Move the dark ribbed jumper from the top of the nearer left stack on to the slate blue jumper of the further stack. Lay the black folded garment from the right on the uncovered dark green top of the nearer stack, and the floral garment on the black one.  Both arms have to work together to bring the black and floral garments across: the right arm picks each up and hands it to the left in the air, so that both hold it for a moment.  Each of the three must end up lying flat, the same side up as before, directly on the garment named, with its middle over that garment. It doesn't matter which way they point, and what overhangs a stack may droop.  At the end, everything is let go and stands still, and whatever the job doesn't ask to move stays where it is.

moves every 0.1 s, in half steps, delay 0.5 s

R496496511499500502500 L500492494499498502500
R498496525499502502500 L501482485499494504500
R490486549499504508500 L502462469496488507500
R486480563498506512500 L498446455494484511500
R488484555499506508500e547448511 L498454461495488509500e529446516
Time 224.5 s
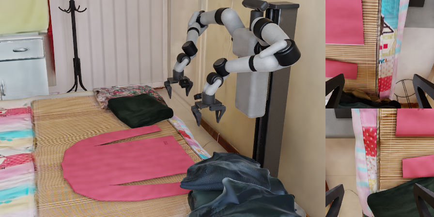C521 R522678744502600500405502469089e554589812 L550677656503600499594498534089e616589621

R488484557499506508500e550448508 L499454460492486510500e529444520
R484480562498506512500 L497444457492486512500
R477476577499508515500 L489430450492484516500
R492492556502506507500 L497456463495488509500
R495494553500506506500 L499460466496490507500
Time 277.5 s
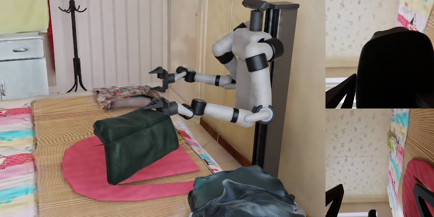C521 R482670790406502466502600500090e608668789 L482653624412503452503600501056e609664655

R524530561501518490500 L532478466494482504490
R527534566502520488500e498506474 L531480468496482505490
R531532573502522488500e494508468 L540478461496478505490
R537534586500526487500 L550476451496472505490
R524526554499516491500 L531476468495482503490
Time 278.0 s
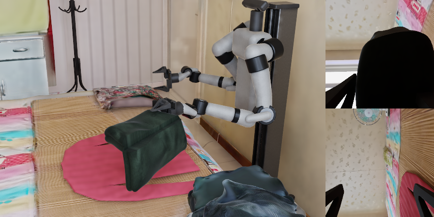C521 R488673805402507481507600500090e611670782 L491652613424503435503600501056e610666657

R525526559501518492500 L531478470495484503490e499496491
R531530571501522492500e491504482 L540480461495478503490
R540532589499528489500e488504479 L550476451494474504490
R527528557499520491500 L530476466494484504490
R525526552501516492500 L537478472495484503490
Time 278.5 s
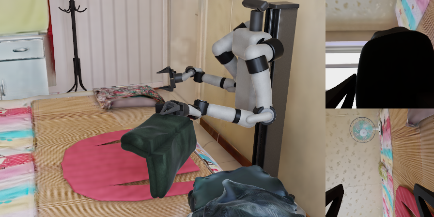C521 R493678818401512495512599499090e611671778 L499652605436503423503600502056e611667659

R532528569501522490500 L549482472496478501490
R542532590500528487500e485502495 L564480464495474503490
R531524561501518492500e484502492 L540478475494484504490
R524522548498516493500 L546478481495484503490
R526524550499516491500 L561478482495480503490
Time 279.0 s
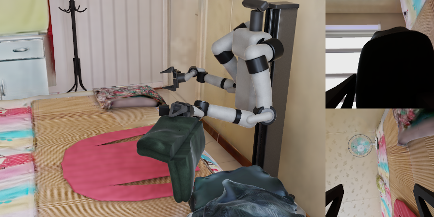C521 R498682831402516508515599497090e609672775 L508651597449503414502600502056e611667659

R533526566499520489500 L580478476495476503490
R530524550501516492500 L549482485495486503490
R520516534500510494500e485502495 L549482486493486502490
R516514528500508494500e481502494 L562480485493482502490
R517514531500510494500 L583478479493476502490
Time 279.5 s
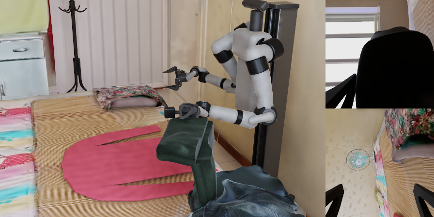C521 R503685844404519521518598495090e607672775 L519650591464503407503600502056e613667660

R518520521498508493500 L554482488494486500490e521498494
R519518519499506496500 L552486490496486501490e521498494
R517516514499506496500 L561484486494482500490
R517514514499506496500e487502489 L569484483493480502490
R515512513499504496500e485502489 L557504485496484501490
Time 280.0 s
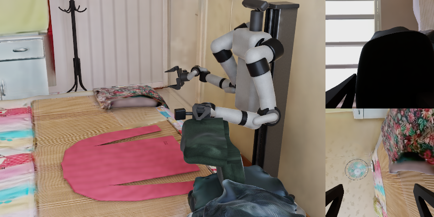C521 R506686852407521529520598493090e604672775 L534650587479503402502600502056e617669662

R511512512 L544522489497486501490
R509512505 L512534489498490499490
R507508504 L481536487e466504514
R503504503 L450534486501500503490e443502513
R505504504e484502491 L437536488
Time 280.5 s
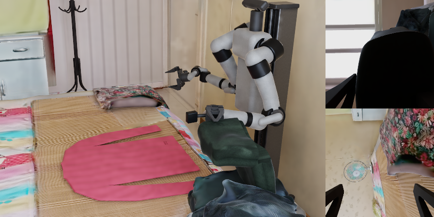C521 R507687853407522531521598493090e603672774 L548650583492502400502600502056e622670663

Re483502488 L456526492506502502490
L464540494508500501490
R497498497 L463556492507498498490
L465574491511498499490e453498520
L478572497510500501490e464500526
